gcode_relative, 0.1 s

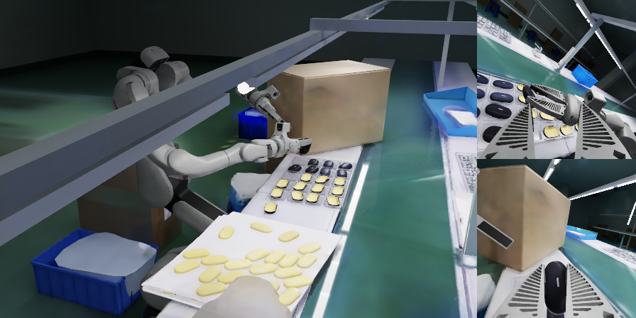R 544 315 158, 31 94 -14, 95 -30 14, 39. L 441 328 226, 75 -59 -30, -31 -71 63, 88. Camera 971 -1660 803, -33 88 -34, 94 35 0

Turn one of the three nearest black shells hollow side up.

T1 G91 G1 X-6.5 Y-3.3 Z4.8 A1.7 B-3.0 C1.9 S32.2
T2 G91 G1 X0.0 Y0.0 Z0.0 A0.0 B0.0 C0.0 S89.6
